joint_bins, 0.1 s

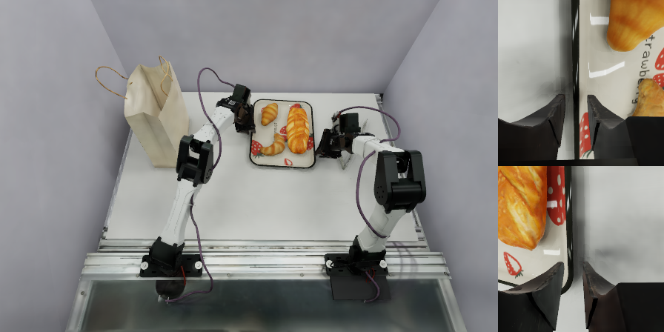R joints 3 107 67 -16 -15 16, 421 -232 40, 50 28 -82, -6 -93 -36, 21. L joints -23 149 136 -45 8 -26, 541 38 32, 42 -33 -84, -5 -94 35, 21. Camera -168 64 963, 50 -1 -87, -1 -100 1

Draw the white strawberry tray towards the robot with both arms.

128 128 128 128 128 128 0 128 129 131 126 127 128 0
